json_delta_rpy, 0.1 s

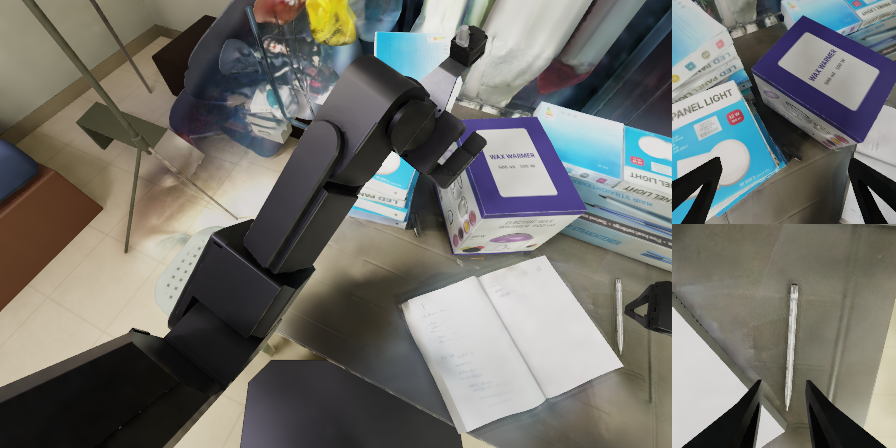R 326 -459 61, 25 -9 -96, -36 -93 0, 33. L 519 -102 250, 43 -54 -72, -78 -63 0, 99. Base. Camera 217 25 555, 49 1 -87, 0 -100 -2

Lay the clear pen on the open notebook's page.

{"right": {"position": {"x": 3.0, "y": 1.0, "z": -5.4}, "rotation": {"roll": 0.8, "pitch": 0.1, "yaw": -1.0}, "grip": 0.34}}
